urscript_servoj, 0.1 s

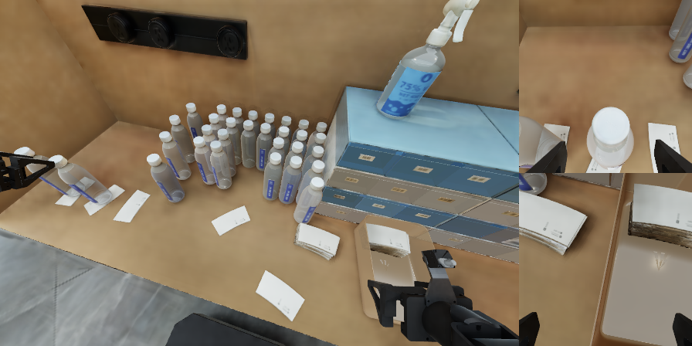R joints -27 61 13 -129 -62 -28 88, 489 -314 146, 56 14 -82, 25 -97 0, 94. L joints 50 -103 -51 104 98 6 -32, 505 544 223, 82 4 -57, 4 -100 -1, 61. Torso joints 120. Base. Camera 363 -51 571, 61 15 -78, 27 -96 3
servoj([-0.4722, 1.0606, 0.2245, -2.2599, -1.0830, -0.4845, 1.5403]) # right
rq_move(14) # right
servoj([0.8663, -1.7978, -0.8979, 1.8200, 1.7068, 0.1112, -0.5582]) # left
rq_move(99) # left
set_torso([0.120])
set_base([0.000, 0.000, 0.0000])

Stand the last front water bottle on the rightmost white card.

servoj([0.8761, -1.8056, -0.8976, 1.8979, 1.7127, 0.1616, -0.5595]) # left
rq_move(96) # left
